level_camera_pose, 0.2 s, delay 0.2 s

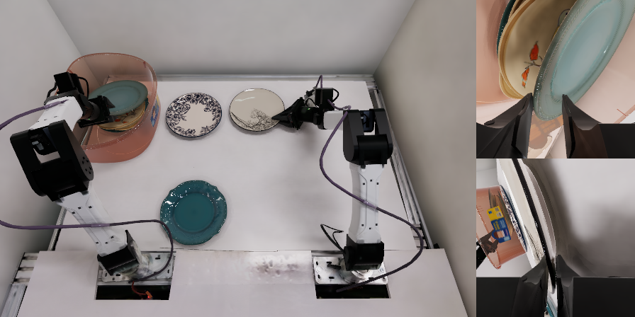R 145 832 644, -75 46 48, 38 89 -26, 6. L -441 743 599, -13 84 52, -22 -54 81, 30. Camera 854, 0 87 49, 100 0 0
R536708411425546548538589474006 L390686400487584552478446581030

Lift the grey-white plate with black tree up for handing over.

R536708410426547547539588473000 L392693391491592539477460589030
